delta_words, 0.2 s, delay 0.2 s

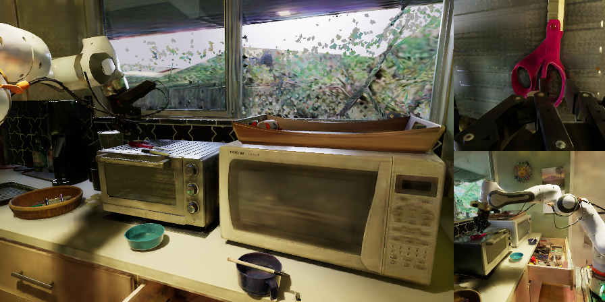R -339 134 1038, 19 92 35, -43 39 -81, 24. Camera 438, 0 19 98, 100 1 0

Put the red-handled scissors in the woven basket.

R left 15 near 12 tipnear 1 cw 2 tipleft 1 close 1
